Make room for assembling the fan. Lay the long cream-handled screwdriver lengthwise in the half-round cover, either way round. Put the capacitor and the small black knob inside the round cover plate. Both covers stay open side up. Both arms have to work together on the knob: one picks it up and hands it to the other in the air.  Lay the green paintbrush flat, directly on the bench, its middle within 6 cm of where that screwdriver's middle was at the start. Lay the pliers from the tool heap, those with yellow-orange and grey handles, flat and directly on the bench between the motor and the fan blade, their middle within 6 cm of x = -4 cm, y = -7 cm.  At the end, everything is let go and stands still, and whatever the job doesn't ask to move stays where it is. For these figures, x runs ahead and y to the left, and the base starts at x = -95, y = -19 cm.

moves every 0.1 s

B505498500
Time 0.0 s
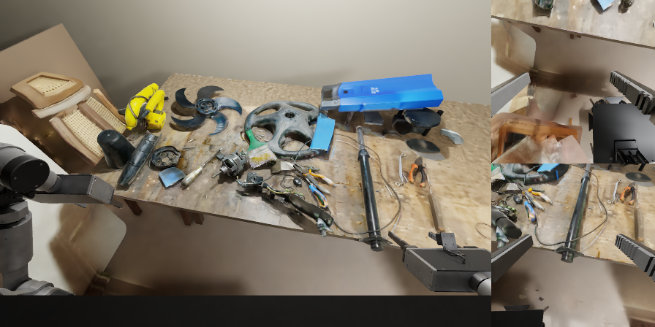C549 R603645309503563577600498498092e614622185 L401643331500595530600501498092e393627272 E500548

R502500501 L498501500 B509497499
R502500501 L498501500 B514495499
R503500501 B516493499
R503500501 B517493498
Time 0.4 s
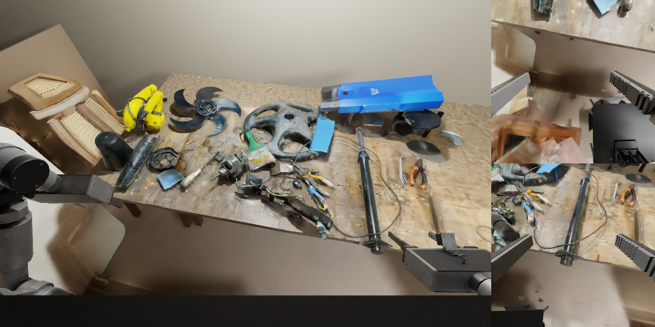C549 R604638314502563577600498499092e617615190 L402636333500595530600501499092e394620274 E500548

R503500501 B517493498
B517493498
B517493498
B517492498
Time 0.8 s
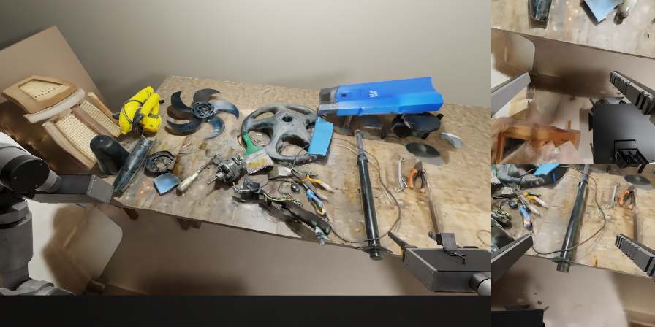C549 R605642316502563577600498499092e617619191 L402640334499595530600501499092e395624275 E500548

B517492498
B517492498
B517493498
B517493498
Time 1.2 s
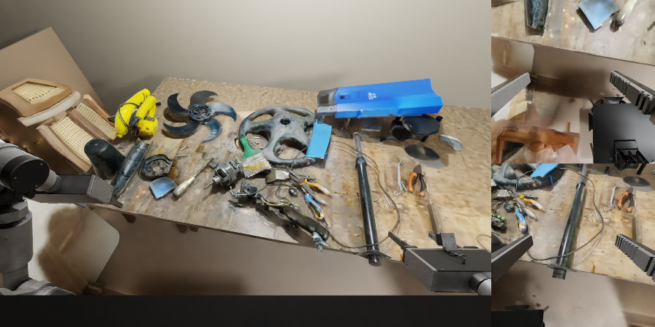C548 R604642316502563577600498499092e616619192 L402640335500595530600501499092e394624276 E500548

B517493498
B517493498
B517493498
B517493498
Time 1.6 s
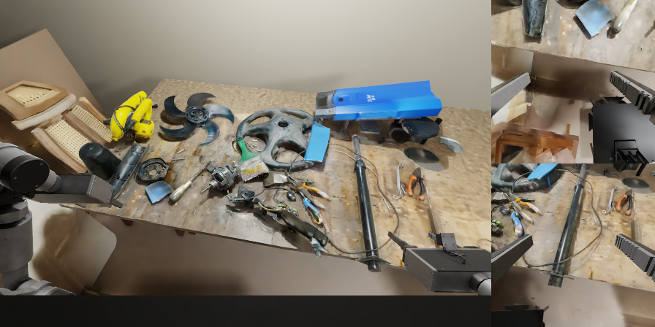C549 R604645316503563577600498498092e616622192 L402643337500595530600501498092e394627278 E500548

B517492498
B517492498
B517492498
B517493498
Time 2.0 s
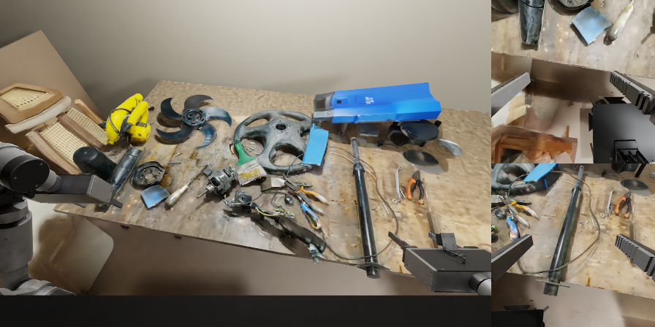C549 R601641313503563577600498498092e613618188 L399639333500595530600501498092e391623274 E500548

B517493498
B517493498
B517493498
B517493498
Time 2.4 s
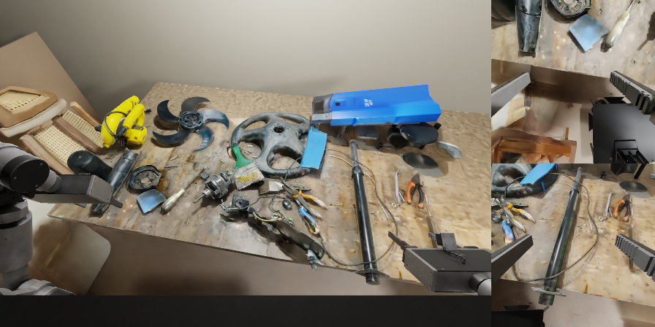C548 R604641317502563577600498499092e617618192 L402639336499595530600501499092e395623277 E500548

B517493498
B517492498
B517492498
B517492498
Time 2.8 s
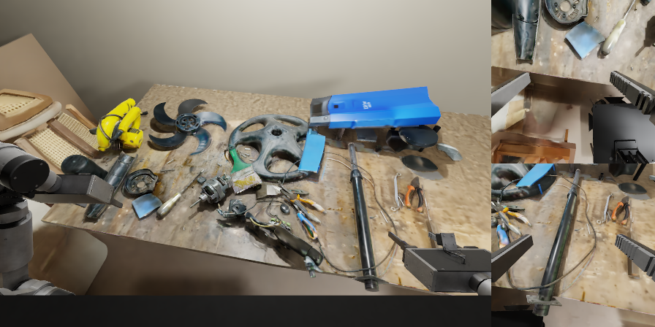C548 R602642314503563577600498498092e613619190 L400640336500595530600501498092e392624277 E500548

B517493498
B517493498
B517493498
B517493498
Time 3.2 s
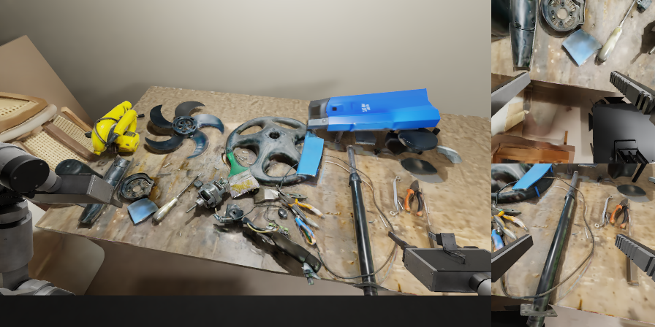C549 R605642316503563577600498498092e616619191 L403640337500595530600501498092e395624278 E500548

B517493498
B517493498
B517492498
B517492499
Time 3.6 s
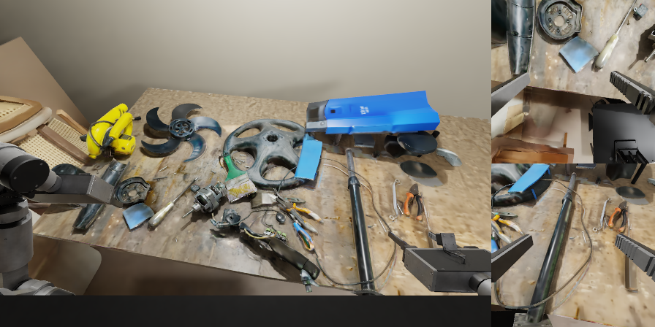C549 R605644319501563577600498500092e619621195 L402642335499595530600501500092e395626276 E500548

B517492499
B517493498
B517493498
B517493498
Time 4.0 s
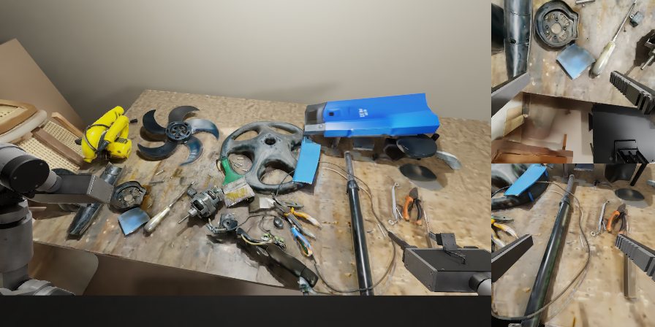C548 R599639318503563577600498497092e610616193 L397637340500595530600501498092e389621281 E500548

B517493498
B517493498
B517493498
B517493498
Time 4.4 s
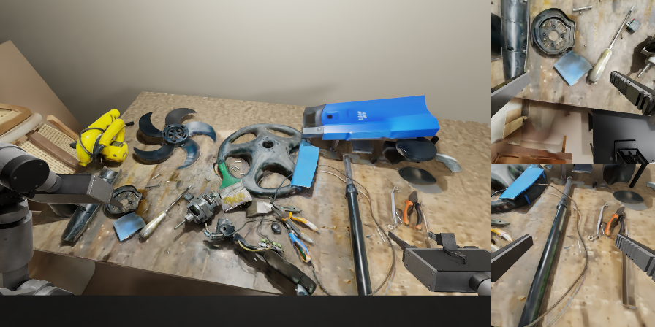C549 R603643314503563577600498498092e614620190 L401642335500595530600501498092e393625276 E500548

B517492498
B517492498
B517492498
B518493498
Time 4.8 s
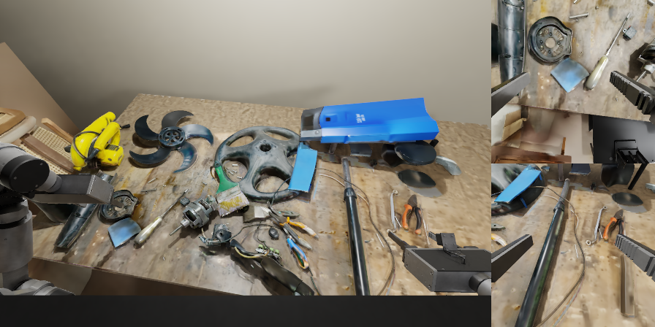C548 R605639314502563577600498499092e617616189 L403637333500595530600501499092e395621274 E500548

B518493498
B517493498
B517493498
B517493498
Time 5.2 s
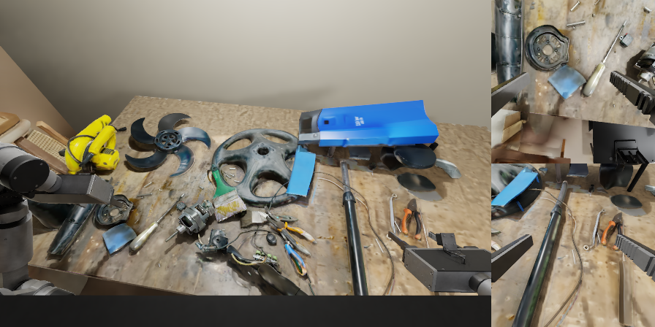C549 R604643318502563577600498499092e617620193 L401642336499595530600501500092e394625277 E500548

B517493498
B517492498
B517492498
B517492498
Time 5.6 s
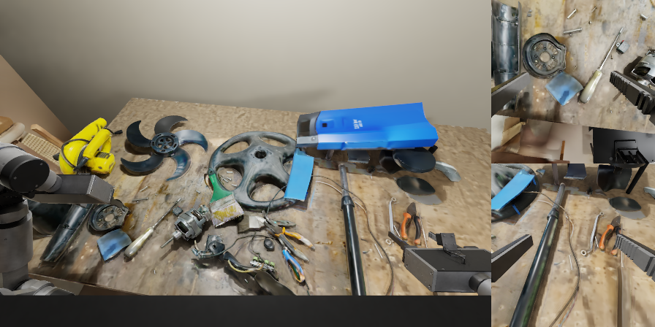C549 R605642318502563577600498499092e617618194 L402640338500595530600501499092e395624279 E500548

B513495499
B508496499
hold
hold
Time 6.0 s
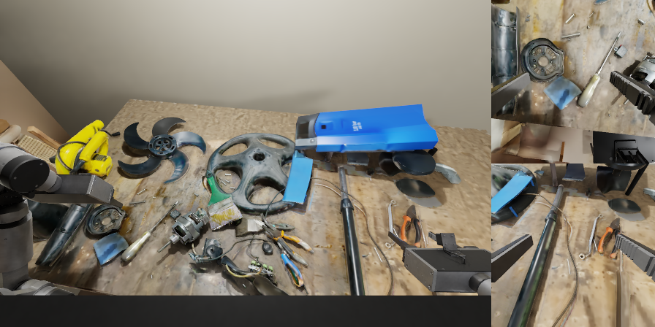C549 R606640313503563577600498498092e617617189 L403638334500595530600501498092e395622275 E500548

hold
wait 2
L502505499500502500500e500503495
L507518497501508499500e500510481
L513533493502514498500e499518464
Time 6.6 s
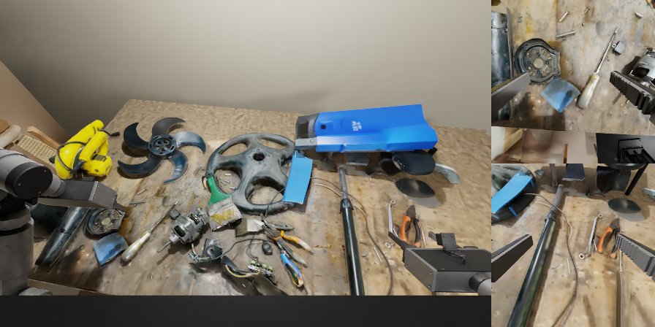C549 R606640313503563577600498498092e617617189 L405641334502595531600500492092e395624272 E500548

L517543488502518498500e499521451
L519548483503521498500e500520441
L517546479504520498500e499516437
L514538478505516498500e499510442
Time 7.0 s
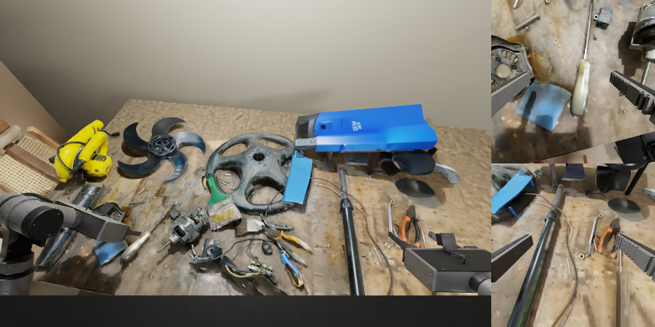C549 R606640313503563577600498498092e617617189 L413660328515593534593499463092e395632249 E500548

L510529480504513499500e500505452
L505518486503508500500e500502470
L502507494e500500488
L500502498
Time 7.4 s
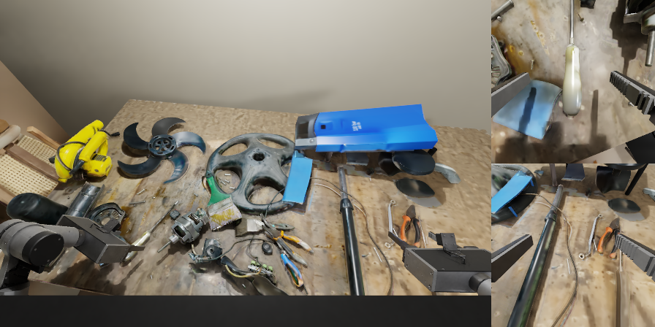C549 R606640313503563577600498498092e617617189 L415668322520591536588500452092e395633235 E500548

hold
hold
hold
L501505502499500500460
L501510504500500500460
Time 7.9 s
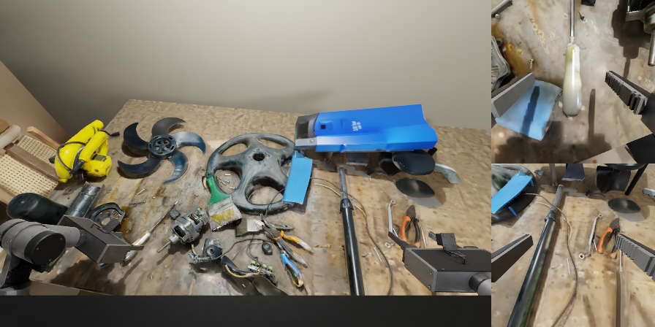C549 R606640313503563577600498498092e617617189 L415669323520591536588500452075e395633235 E500548

L502511504500500500468
L502511503500500500481
L502511504500500500493
L502511504
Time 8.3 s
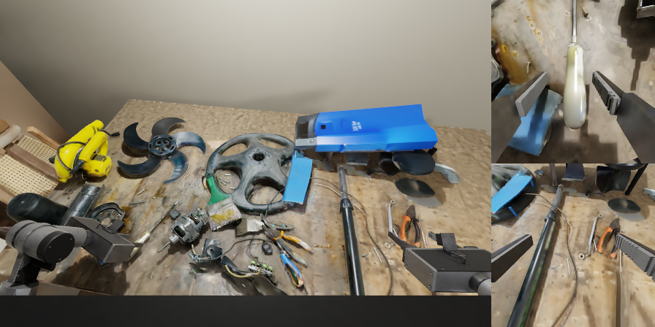C549 R606640313503563577600498498092e617617189 L416674325520591536588500452051e395633234 E500548

L502511505
L502510504
L502508503
L502507503
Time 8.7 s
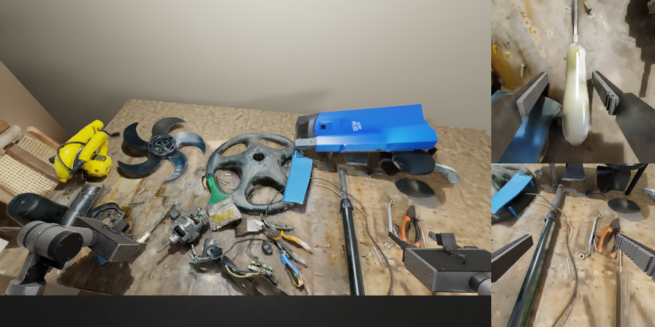C549 R606640313503563577600498498092e617617189 L416677326520591536588500452050e396633234 E500548

L501504502500500500460
L500501500500500500460
L500500500500500500460
L500500500500500500473
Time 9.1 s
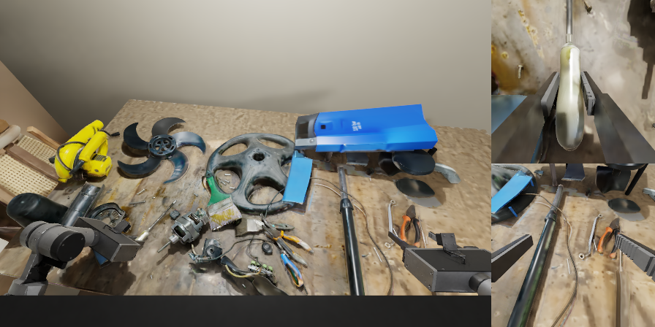C549 R606640313503563577600498498092e617617189 L417678326520591536588500452024e396633234 E500548

L500501500500500500477
L500500500500500500477
L500500500500500500477
L500495500
L500489500
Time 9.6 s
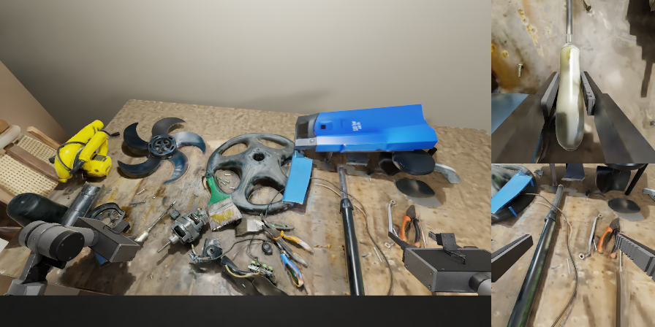C549 R606640313503563577600498498092e617617189 L417678326519592535588500452024e396633234 E500548

L498482500
L497479501500499500490
L484478502500493499490
L472477502500488498490
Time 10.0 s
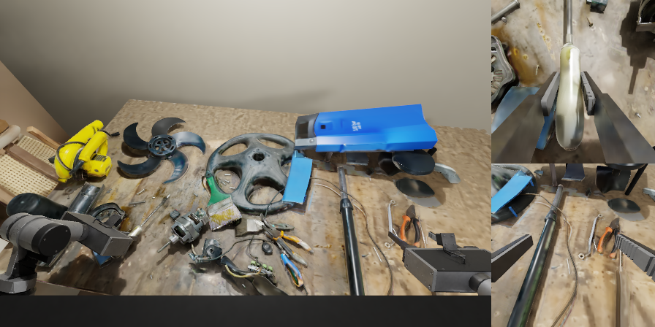C549 R606640313503563577600498498092e617617189 L413668326518591536591498458024e396633238 E500548

L482487501500493499490
L496496501
L500500500
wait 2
L495501501e500500500
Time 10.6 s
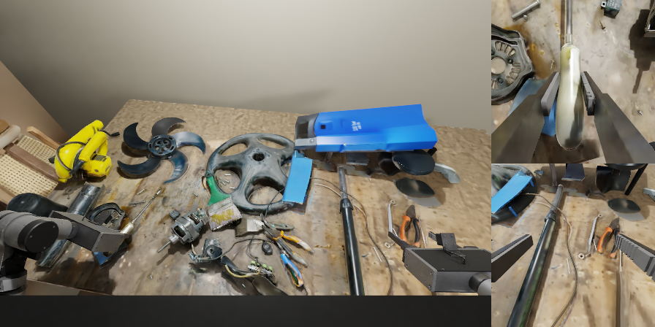C549 R606640313503563577600498498092e617617189 L409666326517591537592498462024e395633240 E500548

L482502503500498502490e498499502
L465503506499495503490e496498506
L451502508498493503490e494497511
L442500508499491502490e493496513
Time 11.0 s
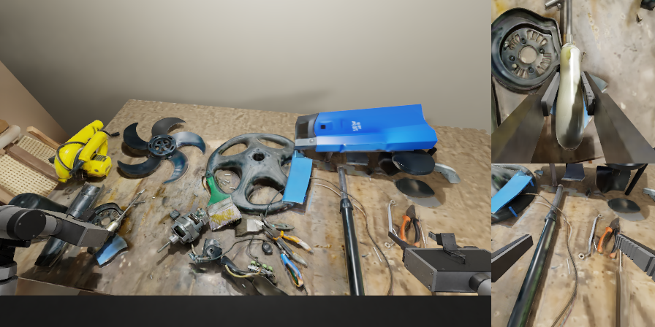C549 R606640313503563577600498498092e617617189 L393667329511592536595501469024e393632242 E500548

L438498505499490501490e493496513
L438497502500490499490e493496514
L443495500501490497490e494495514
L451494498502490496490e495496513
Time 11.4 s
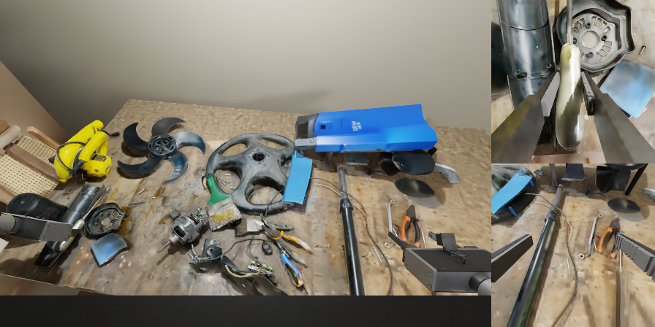C549 R606640313503563577600498498092e617617189 L367666329508592538599499483024e390630248 E500548

L461494497503492496490e496496511
L472496497502494497490e497497509
L484497499501496498490e498498506
L494498500e499499502
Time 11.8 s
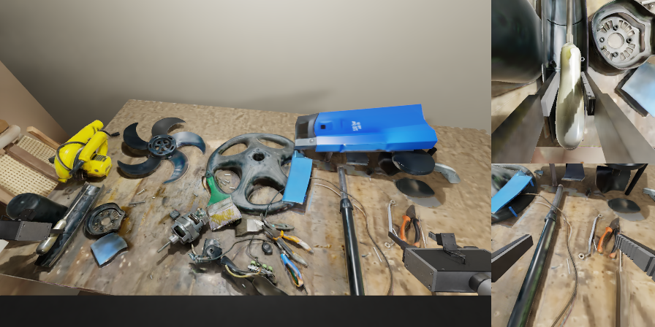C549 R606640313503563577600498498092e617617189 L357665329508591540599495491024e389629251 E500548

hold
hold
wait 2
L500505500
L500510500
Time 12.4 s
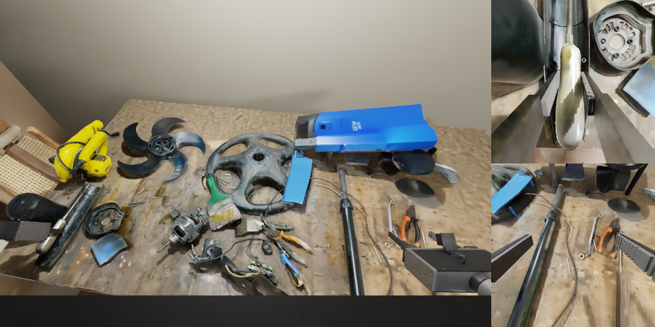C549 R606640313503563577600498498092e617617189 L357666329508591541599495491024e389629251 E500548

L500512500501500499490
L500512500
L500512500
L500512500
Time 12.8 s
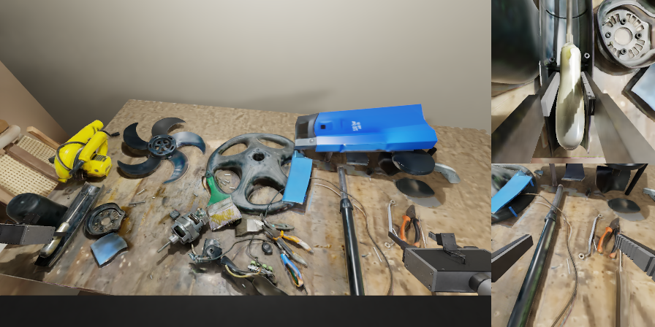C549 R606640313503563577600498498092e617617189 L357671329509591541599495491024e391630249 E500548

L500512499
L501511499501500500490
L500509500
L500508500
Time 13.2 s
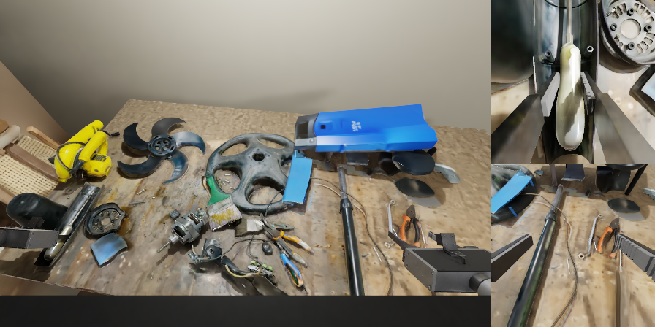C549 R606640313503563577600498498092e617617189 L357675329509590542599495490024e392630247 E500548

L500504500500500500514
L500501500500500500511
L500500500500500500507
hold
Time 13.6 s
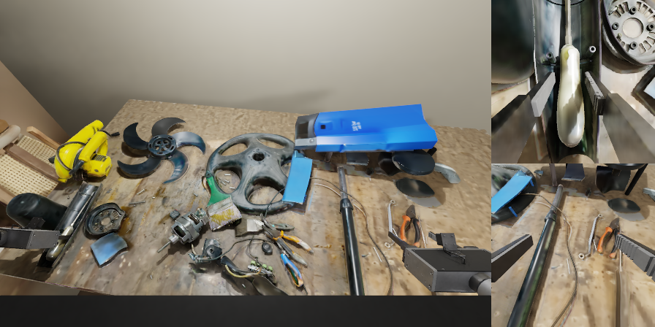C549 R606640313503563577600498498092e617617189 L357676329509590542599495491035e392630247 E500548

hold
hold
L500492499
L500484499
L506474500499498499525
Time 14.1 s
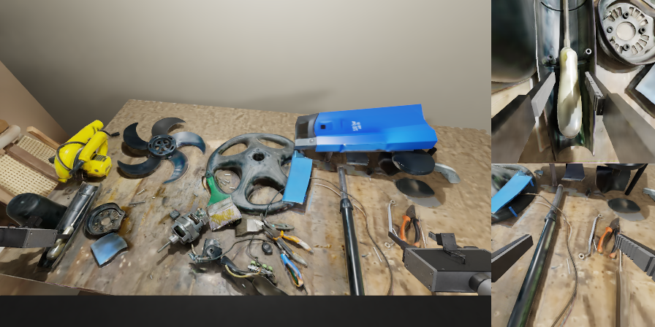C549 R606640313503563577600498498092e617617189 L357673328509590542599495490035e392630247 E500548

L510465501498496499525
L525465507494491498516
L540468512491486497500
L546469515491485496500
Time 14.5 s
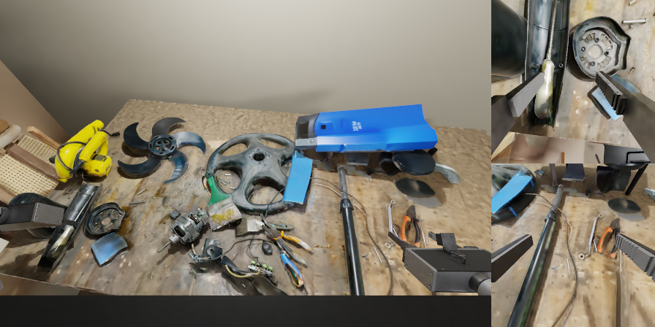C549 R606640313503563577600498498092e617617189 L370657331506594533599491509060e396627261 E500548

L545470515491485496500
L526482509495492498500
L505495502
hold
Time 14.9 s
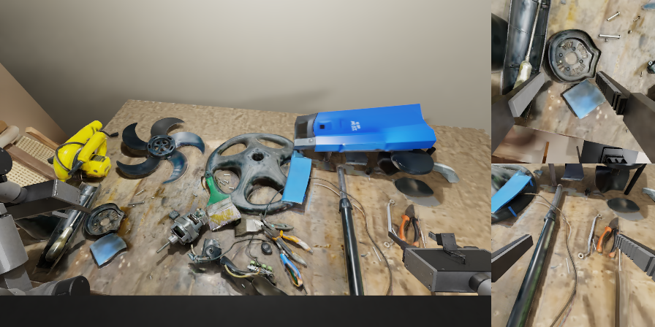C549 R608642314502563577600498499092e621619190 L382652333505596529597489520060e405626271 E500548

hold
hold
L502501501500499500500e502500500
L507505504498496498500e504499503
L513509508496493495500e507498506
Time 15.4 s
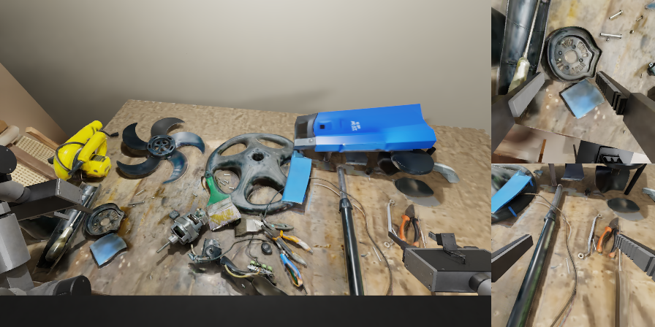C549 R608642314502563577600498499092e621619190 L383654334506596526596487525060e406626271 E500548

L521512512495491493500e512496510
L528515515494489493500e516495512
L534516517492487492500e518493514
L538516517491486492500e519491516
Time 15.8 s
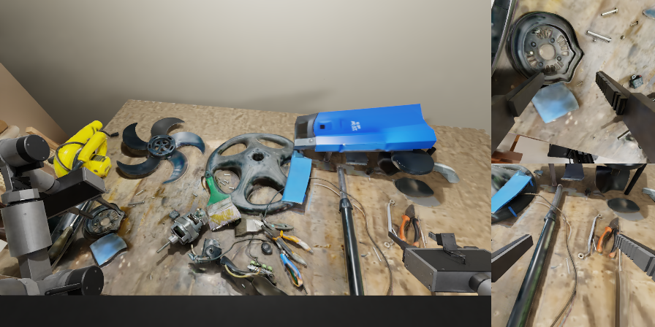C549 R608642314502563577600498499092e621619190 L393660339512597519589481541060e411624276 E500548

L543516518490485493500e521489516
L546515516489485495500e521488516
L548513515489486496500e522486517
L546511512489486497500e522486515
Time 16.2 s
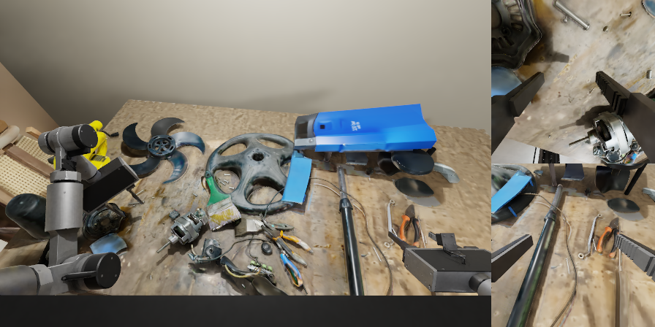C549 R608642314502563577600498499092e621619190 L413666346518598506575483563060e420619282 E500548

L546509510490487499500e522485515
L542507507491489501500e520486512
L538505505492490502500e518486511
L532503504493492502500e516487509
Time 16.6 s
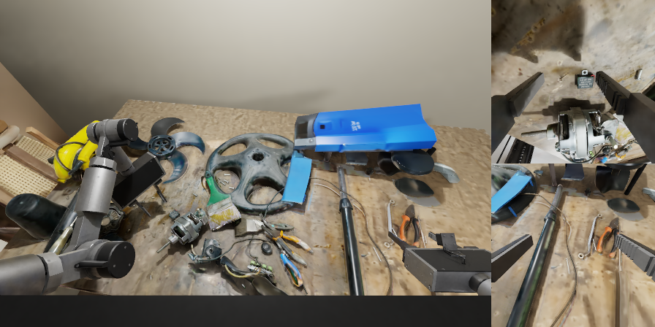C549 R608642314502563577600498499092e621619190 L432670349517598494561495579060e430612288 E500548

L527502503495494502500e513489508
L518500502497495502500e509493504
L510500501498497502500e506495503
L504500501e503498501
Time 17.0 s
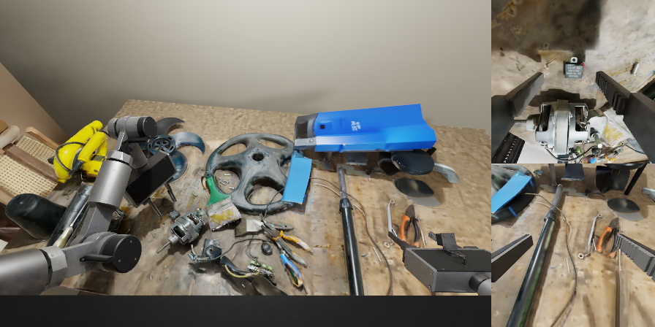C549 R608642314502563577600498499092e621619190 L439670350514598490556500583060e433609290 E500548

hold
hold
hold
hold
L502504499500502500488
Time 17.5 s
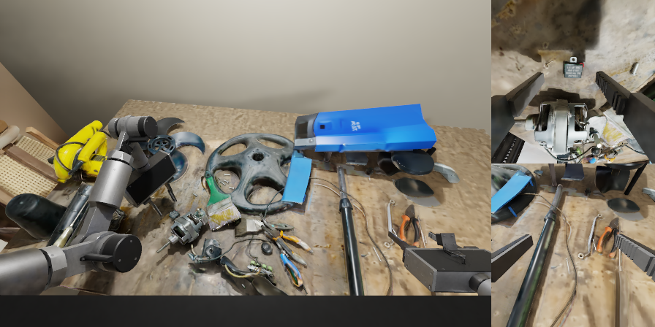C549 R608642314502563577600498499092e621619190 L439670350514598490556500583057e433609290 E500548

L504509497500503500488
L505510498500503500494
L504511497
L503510498
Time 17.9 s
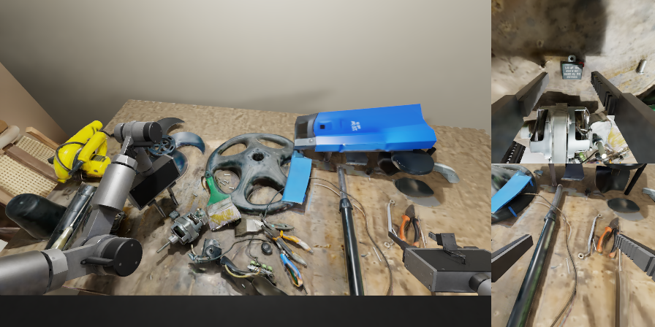C549 R608642314502563577600498499092e621619190 L441674349514599490559500581049e434610289 E500548

L502511499
L502511499
L501511498
L501509499
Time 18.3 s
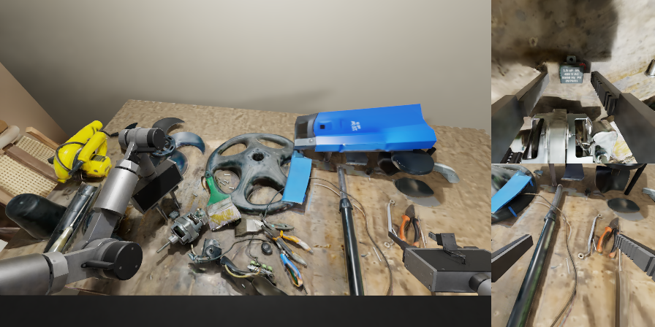C549 R608642314502563577600498499092e621619190 L442679349514599490559500581048e434611288 E500548

L501507499
L501504499500501500460
L500502500500501500460
L500501500500500499462
